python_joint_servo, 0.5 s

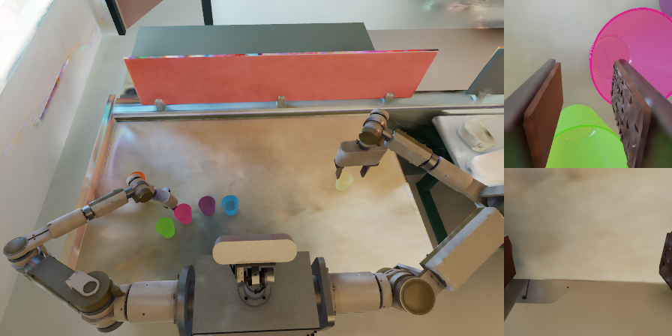R joints 24 38 -106 -71 -104 -126, 423 -371 402, 0 -1 -100, 3 -100 1, 84. L joints 16 30 -112 -79 67 -31, 456 341 126, 13 -20 -97, -38 -91 13, 27. Camera -141 16 1335, 54 -3 -84, -4 -100 1
right.servo_j([0.417, 0.660, -1.856, -1.232, -1.816, -2.194])
right.gripper.move(0.084)
left.servo_j([0.275, 0.530, -1.949, -1.371, 1.168, -0.541])
left.gripper.move(0.027)

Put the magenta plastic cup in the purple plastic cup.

left.servo_j([0.371, 0.588, -1.890, -1.290, 1.110, -0.552])
left.gripper.move(0.020)
